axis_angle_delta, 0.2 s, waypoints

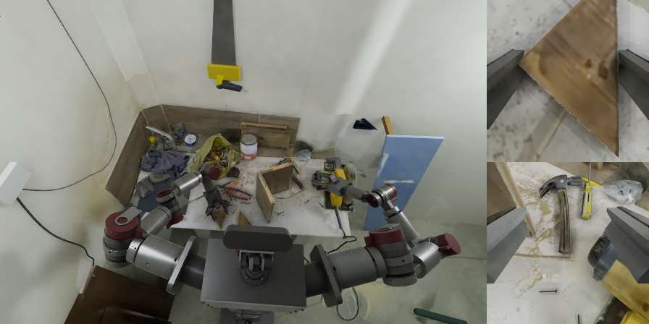R 501 -333 224, 62 44 -65, 57 -82 0, 59. L 338 188 12, -36 -23 -91, -55 83 1, 67. Camera -183 17 1441, 53 4 -85, 6 -100 -1

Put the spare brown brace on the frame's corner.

right position: 0.1 -0.2 -0.2; rotation: -0.27 -0.03 -0.96 0.4; gripper: 6.0
left position: -0.1 -0.4 1.8; gripper: 5.3
